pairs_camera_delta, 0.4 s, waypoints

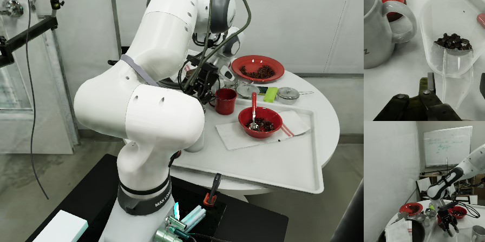R 26 -58 1267, -54 84 6, -64 -46 61, 47. Camera 812, 0 -79 -62

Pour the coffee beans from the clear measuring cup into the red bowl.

position x=-2 y=+4 z=-4 rotation rx=+1.9 ry=+0.0 rz=-0.5 grip=-42
